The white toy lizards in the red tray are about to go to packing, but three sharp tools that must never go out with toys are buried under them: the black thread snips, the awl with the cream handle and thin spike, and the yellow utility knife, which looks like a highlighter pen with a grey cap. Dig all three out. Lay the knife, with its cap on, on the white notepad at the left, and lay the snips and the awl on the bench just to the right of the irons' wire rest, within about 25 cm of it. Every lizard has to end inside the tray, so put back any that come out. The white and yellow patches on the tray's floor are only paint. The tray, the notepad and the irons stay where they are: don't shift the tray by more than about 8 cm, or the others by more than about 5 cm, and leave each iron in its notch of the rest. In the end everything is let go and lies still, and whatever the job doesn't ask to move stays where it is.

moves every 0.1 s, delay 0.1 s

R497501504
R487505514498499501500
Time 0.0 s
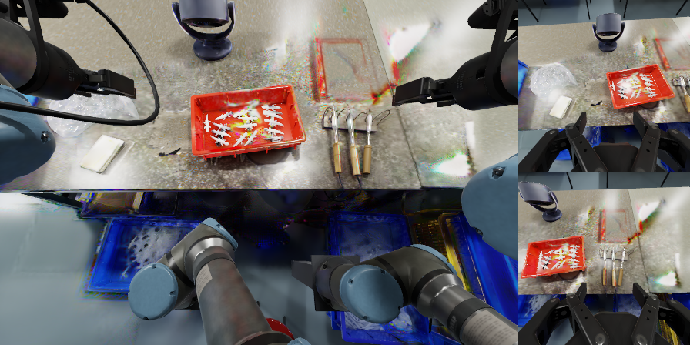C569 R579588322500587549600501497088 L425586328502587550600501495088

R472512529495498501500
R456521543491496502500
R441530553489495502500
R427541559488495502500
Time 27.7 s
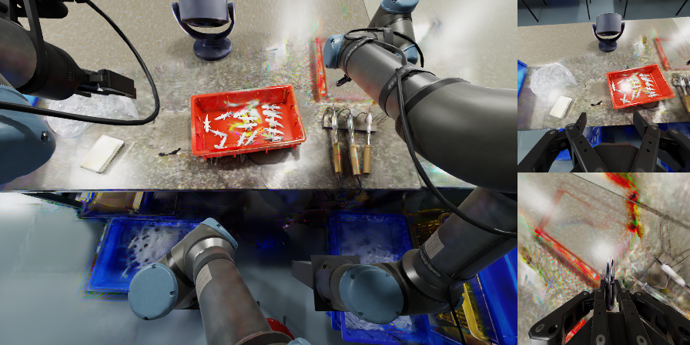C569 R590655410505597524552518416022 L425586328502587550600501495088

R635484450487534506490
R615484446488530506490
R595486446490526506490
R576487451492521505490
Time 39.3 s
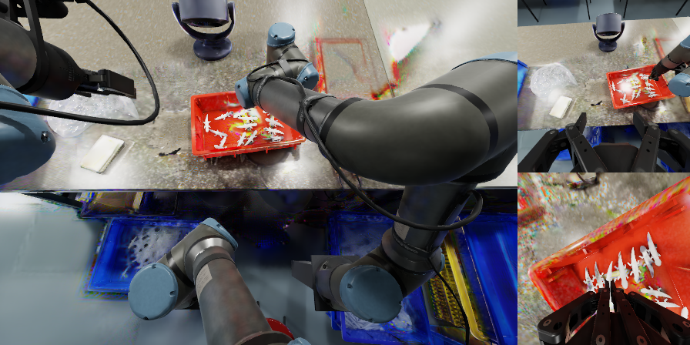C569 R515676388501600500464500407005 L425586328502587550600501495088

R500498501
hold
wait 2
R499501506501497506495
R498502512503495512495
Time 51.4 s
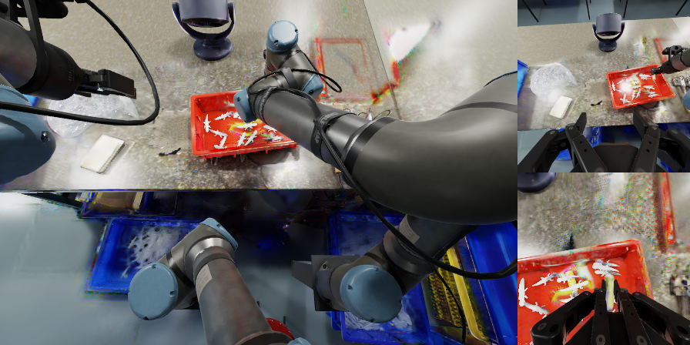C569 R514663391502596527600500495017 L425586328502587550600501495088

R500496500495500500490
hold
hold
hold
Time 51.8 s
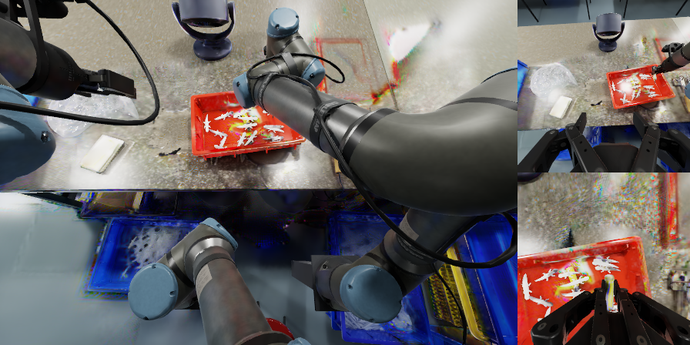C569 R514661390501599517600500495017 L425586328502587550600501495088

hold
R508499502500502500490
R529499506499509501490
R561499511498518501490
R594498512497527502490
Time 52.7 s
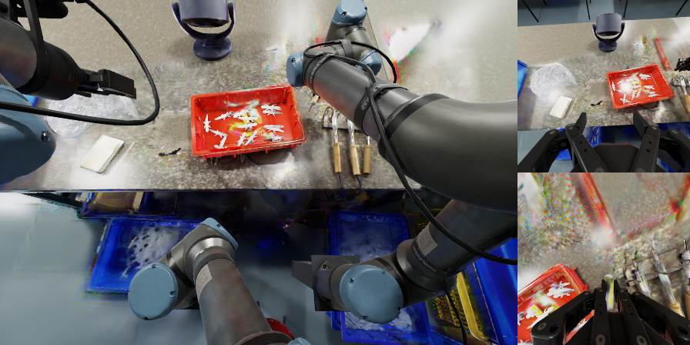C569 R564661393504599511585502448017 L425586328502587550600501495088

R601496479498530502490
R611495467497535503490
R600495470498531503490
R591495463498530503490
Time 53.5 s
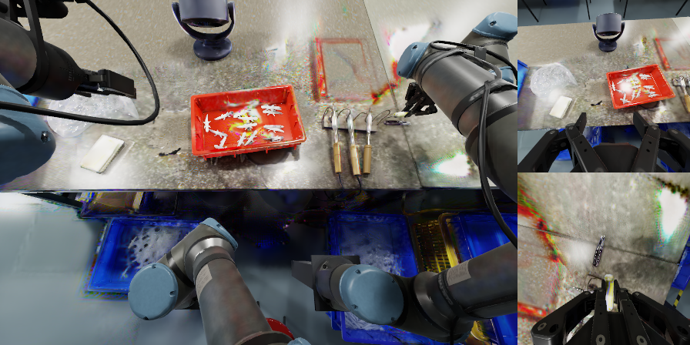C569 R640659366502600501517500401017 L425586328502587550600501495088

R541496468500516501490
R517497486500507501490
R503498496
hold
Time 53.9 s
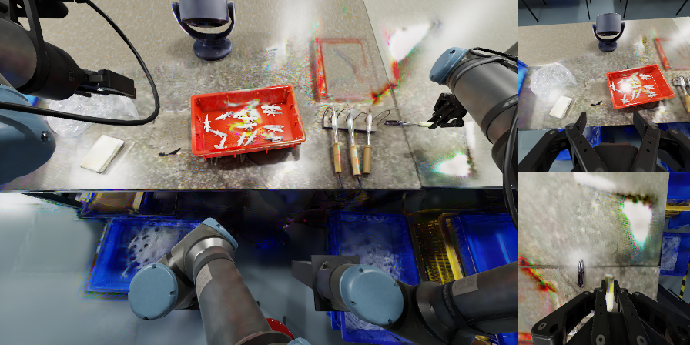C569 R654658356500600500498500400017 L425586328502587550600501495088

hold
hold
R501514501
R501546502
R500576500
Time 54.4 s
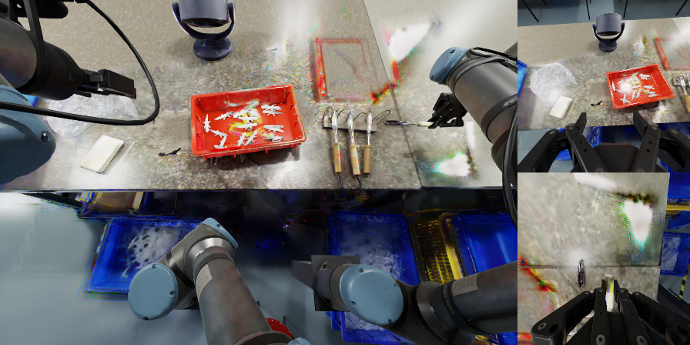C569 R654661356500600500498500400017 L425586328502587550600501495088

R499572498
R499539498
R499511499
hold
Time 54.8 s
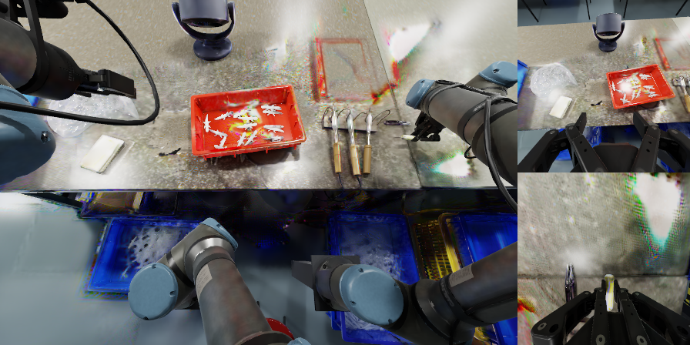C569 R654681356500600500498500400017 L425586328502587550600501495088

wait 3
R500506500
R500512500
R500517500
R499515499
R500511500
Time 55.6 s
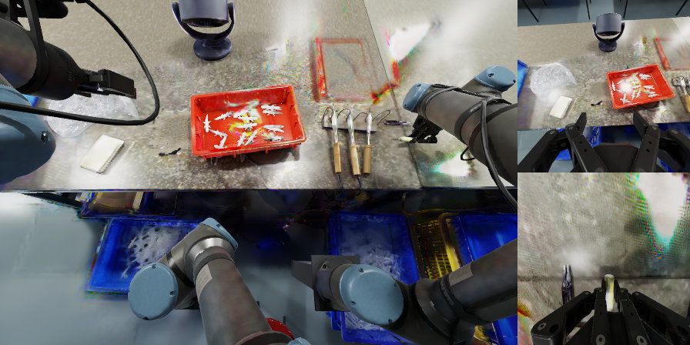C569 R654684356500600500498500400017 L425586328502587550600501495088

R500508500
R500506500
R500504500
R500502500500500500521
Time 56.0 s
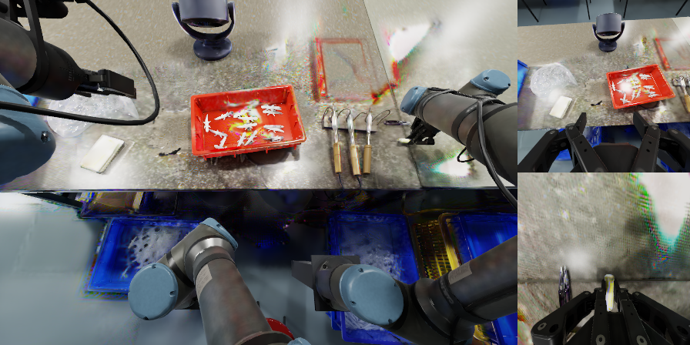C569 R654687356500600500498500400017 L425586328502587550600501495088

R500502500500500500521
R500500500500500500521
R500499500500500500514
R500493500
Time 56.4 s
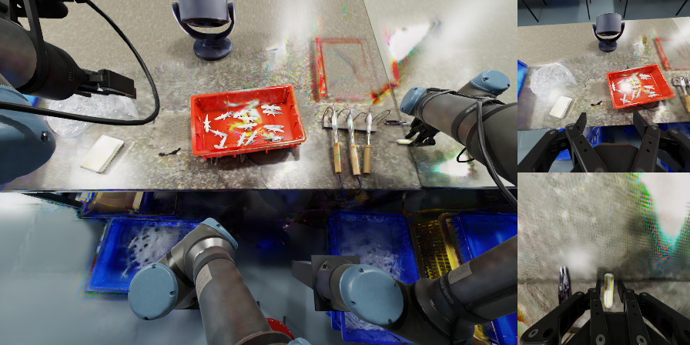C569 R654687356500600500498500400037 L425586328502587550600501495088

R500487500
R500482501
R500485501
R500485501500500500540
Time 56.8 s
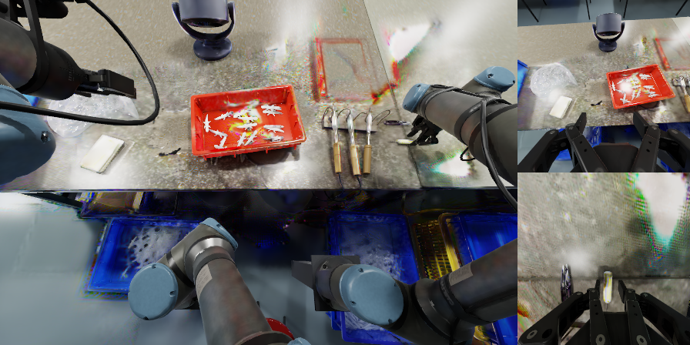C569 R654685355500600500498500400038 L425586328502587550600501495088

R500484501500500500540
R500481501500500500540
R500482501501500500539
R501482501501500499527
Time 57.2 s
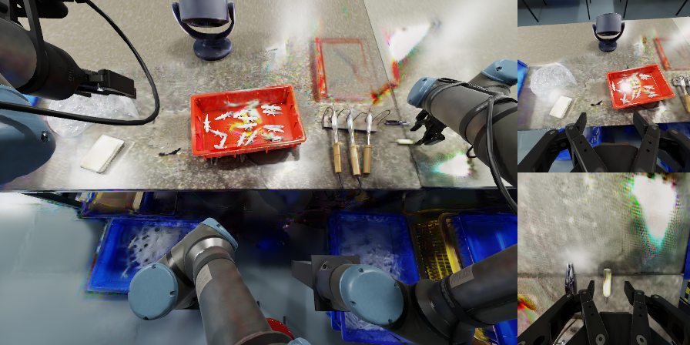C569 R654679355500600499498499400067 L425586328502587550600501495088

R501481502501500499515
R501481501
R500481502
R500487501
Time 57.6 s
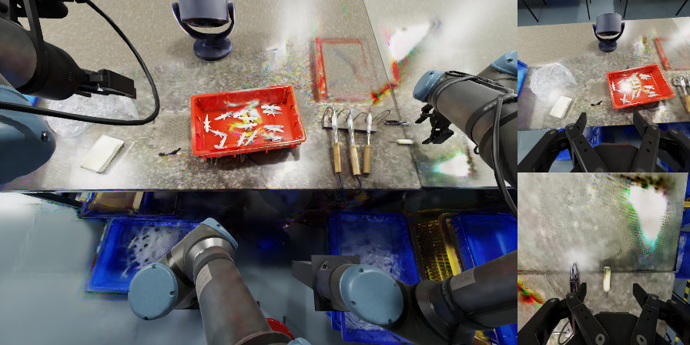C569 R654673355500600500498500400088 L425586328502587550600501495088

R500493502
R500498501
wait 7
L500501503499502500500
L499505512498506501500
L500512525495512503500
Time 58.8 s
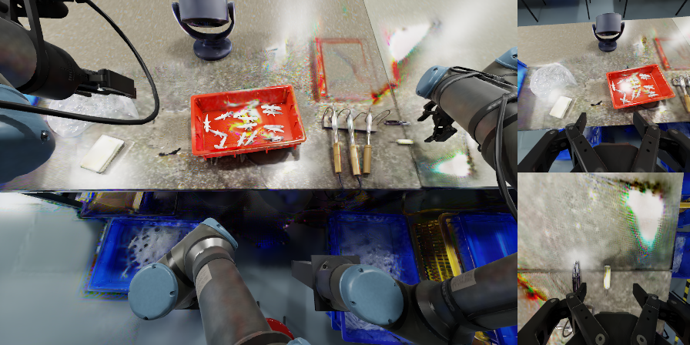C569 R654670356500600500498500400088 L425586328502587549600501494088

L502521540493519505500
L508532554490525506500
L516544565489530507500
L527556574488534509500
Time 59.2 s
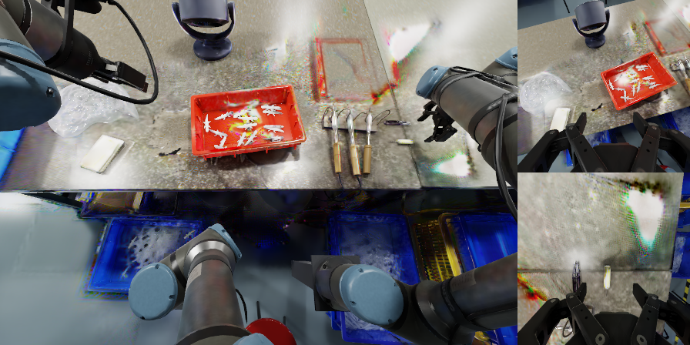C569 R654670356500600500498500400088 L427595343508591540595505469088

L541569577487537510500
L555581576487538510500
L568591570488538510500
L576596560489537510500
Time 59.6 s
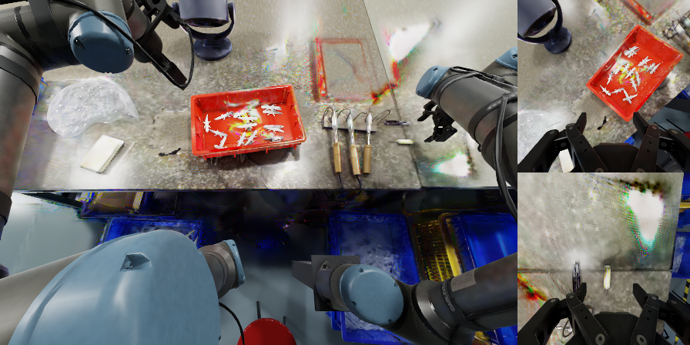C569 R654670356500600500498500400088 L442620370511597520571507429088

L579597547490536510500
L577593534491532509500
L568581522493527507500
L554564513494520506500
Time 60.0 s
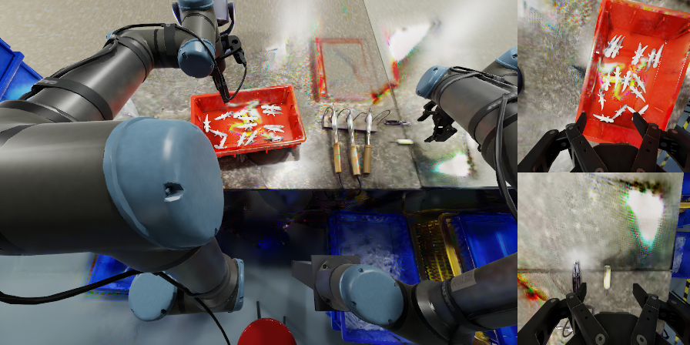C569 R654670356500600500498500400088 L470654386504600504534503406088

L534541506496513504500
L515518502498506502500
L503504500
hold
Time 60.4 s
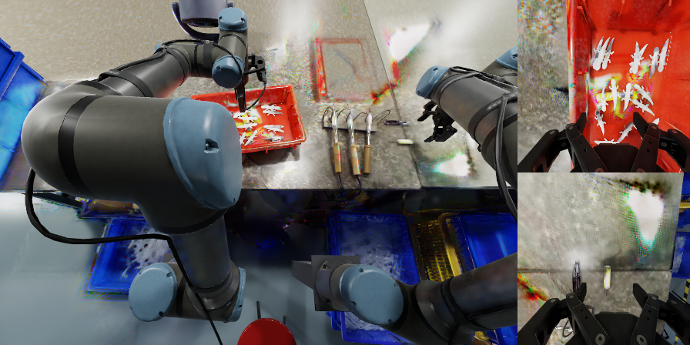C569 R654670356500600500498500400088 L482668389500600499519499402088

hold
hold
L500506502501500500486
L500511504502500500486
L500511504502500500488
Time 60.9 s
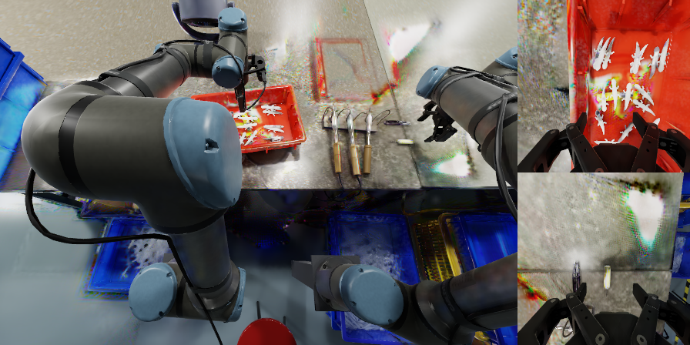C569 R654670356500600500498500400088 L482669389500600500519500402080

L500512503502499501487
L499514503502499501487
L500513502502499501487
L500512503502500500486
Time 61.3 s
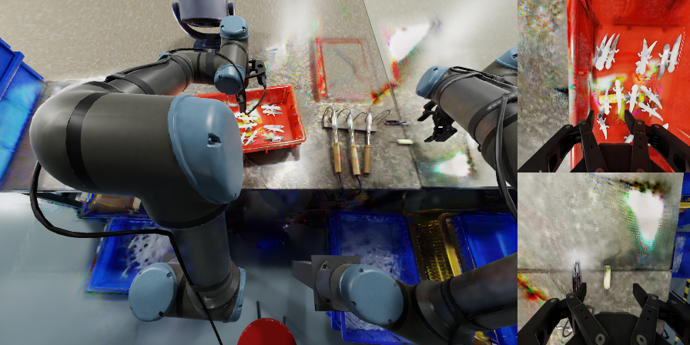C569 R654670356500600500498500400088 L482673391499600503520503402061

L500513503502499500485
L500512503501500500486
L499512503501499501486
L499513504502500501486
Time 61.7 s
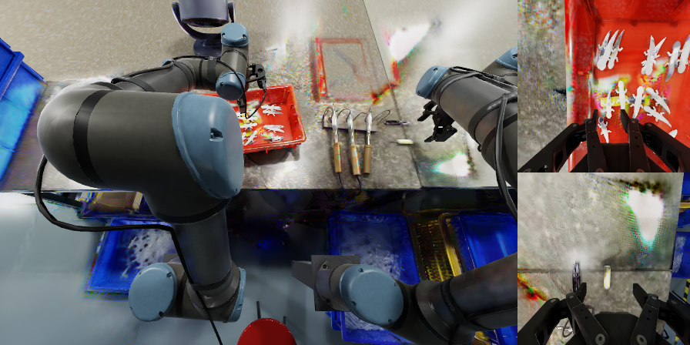C569 R654670356500600500498500400088 L482676391499600505520505402046

L499512503502499501487
L500512500
L500512499
L501515499
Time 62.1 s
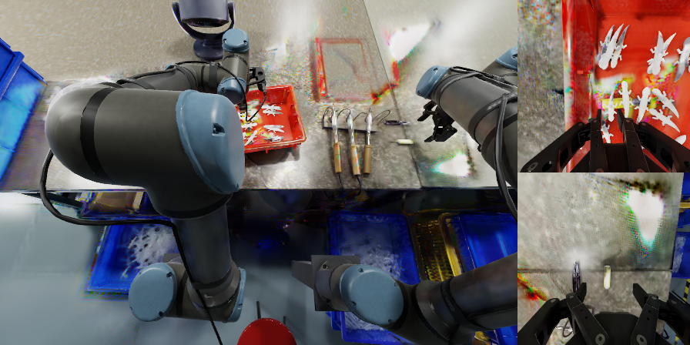C569 R654670356500600500498500400088 L481680393498600507521507402033

L501513500
L501510500
L500507500
L500505499
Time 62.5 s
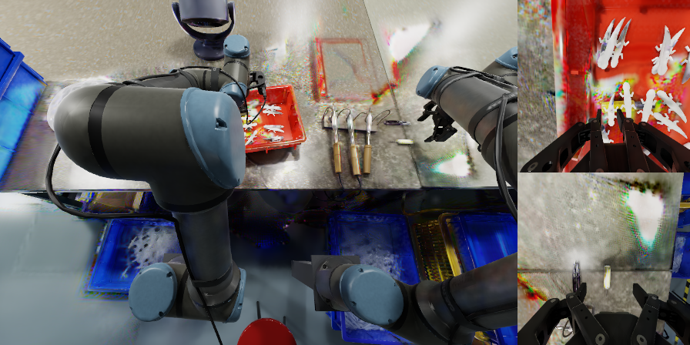C569 R654670356500600500498500400088 L481684393498600507521507402033

L500503499
L500502499500500500468
L500502499500500500468
L500502499500500500470
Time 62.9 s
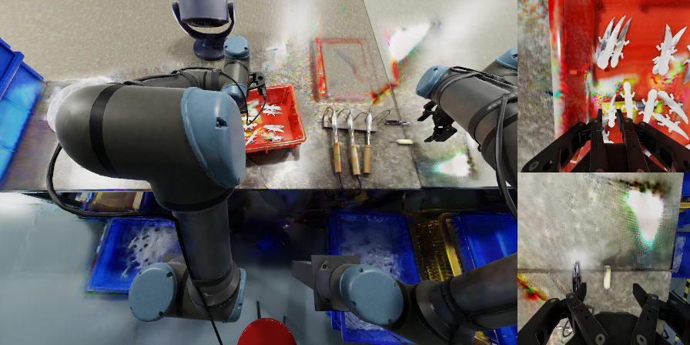C569 R654670356500600500498500400088 L481685393498600507521507402022

L500501500499500500486
L500495500500500500495
L500488500500500500495
L500483500500500500495
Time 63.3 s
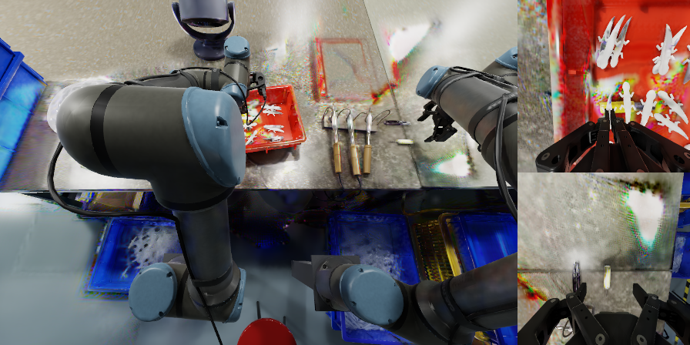C569 R654670356500600500498500400088 L481685392498600507521507402005

L500481500
L500481501
L500485500
L500491501
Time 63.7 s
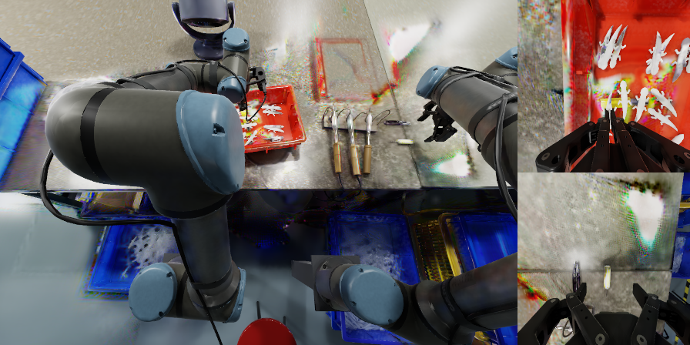C569 R654670356500600500498500400088 L481680392498600506521506402005

L500497500
hold
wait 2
L495499497
L490500494
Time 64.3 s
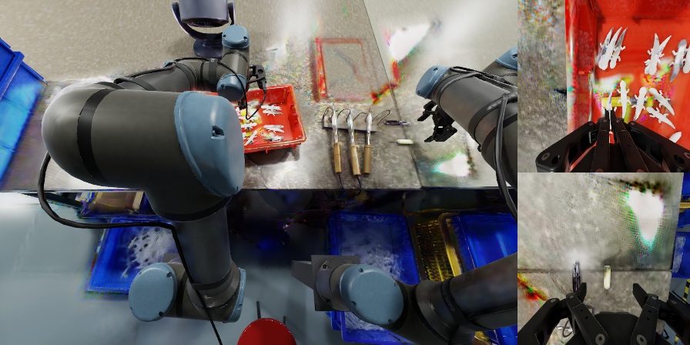C569 R654670356500600500498500400088 L481678392498600506521506402005

L485501492499500499495
L485501492
L485501492
L486501491499500500495
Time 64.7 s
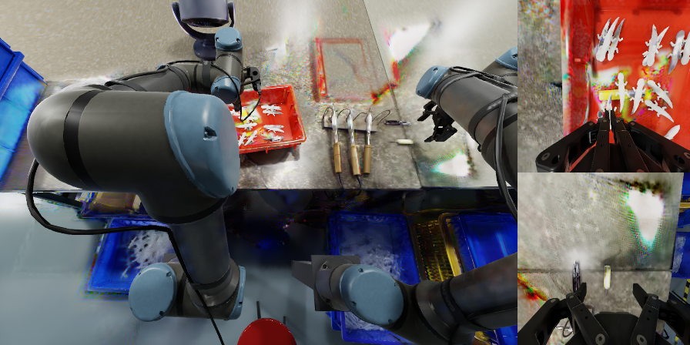C569 R654670356500600500498500400088 L476678390499600505521506402005

L486501492
L488501492498500500495
L487501492
L487501492
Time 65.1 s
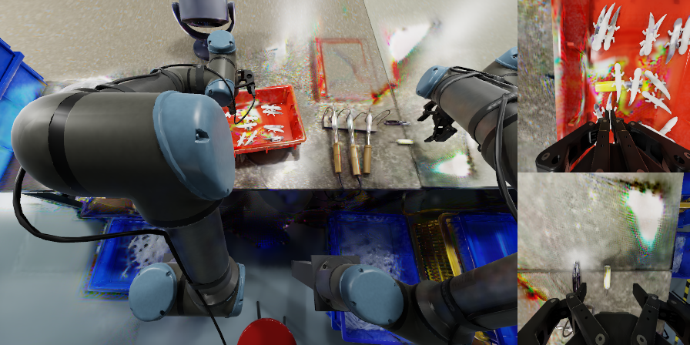C569 R654670356500600500498500400088 L472678387499600504521504402005

L486501491499500499495
L486501491
L485501492498500499495
L486501491
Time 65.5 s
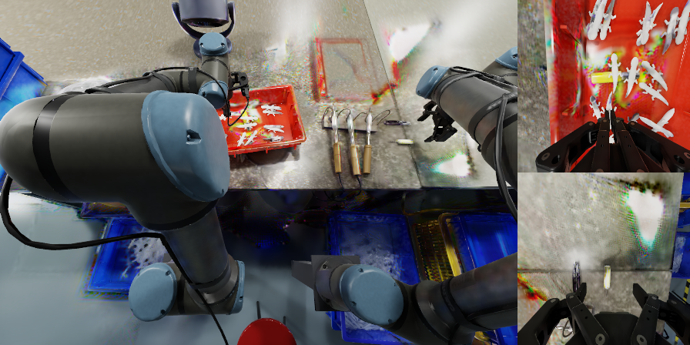C569 R654670356500600500498500400088 L467679384500600503521503402005

L486501492
L488501492499500500495
L489505494
L490509494
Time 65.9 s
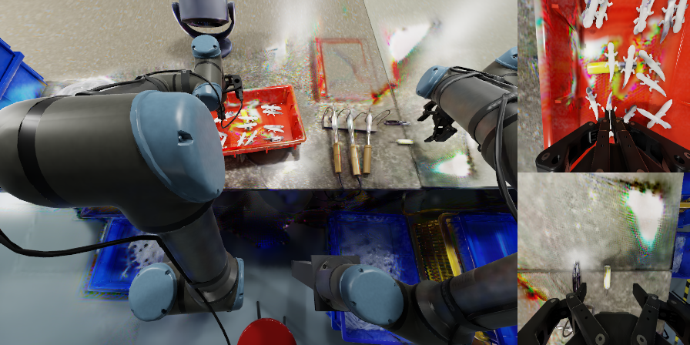C569 R654670356500600500498500400088 L462679381500600501521501402005

L491509495499500500495
L495511497
L499515499
L500513500
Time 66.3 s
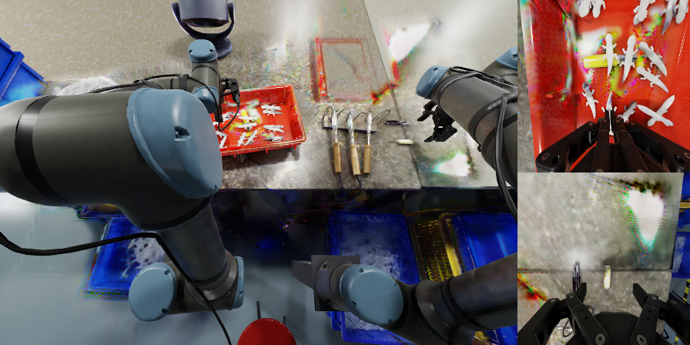C569 R654670356500600500498500400088 L459682379500600500521500402005

L500507500500500500524
L500501499500500500524
L500500499500500500523
L500499500500500500511
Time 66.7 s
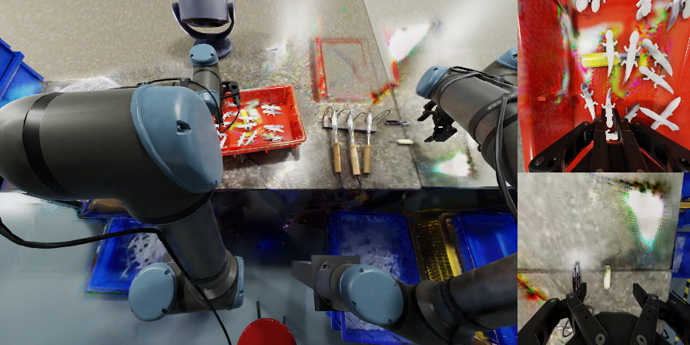C569 R654670356500600500498500400088 L459685379500600500521500402024

L500493500
L500487500
L500482500
L500483500
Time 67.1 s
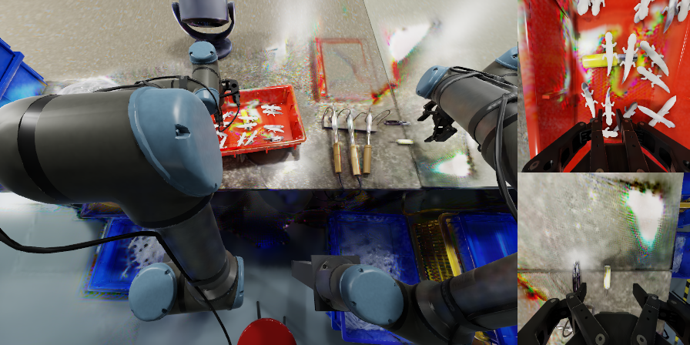C569 R654670356500600500498500400088 L459682379500600500521500402029

L500485500
L505490503
L511495506
L515499507
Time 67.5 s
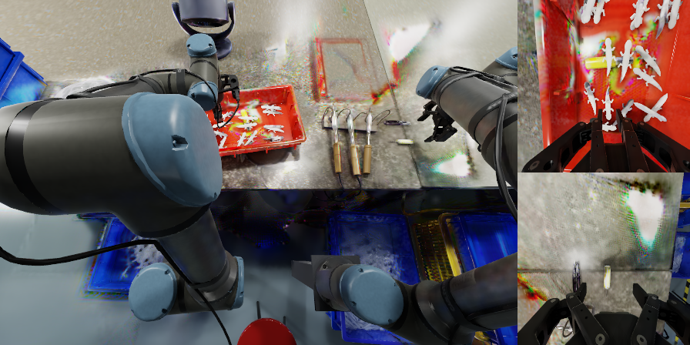C569 R654670356500600500498500400088 L460677380500600500521500402029

L515501506
L515501506
L516501507
L511501505
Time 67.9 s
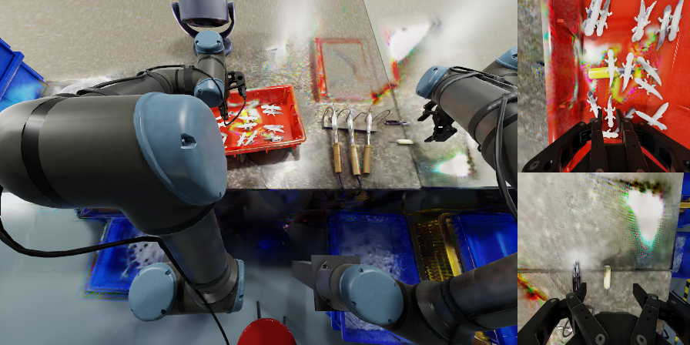C569 R654670356500600500498500400088 L466677382500600500521500402029

L511501505
L511501505
L515501507
L514501506
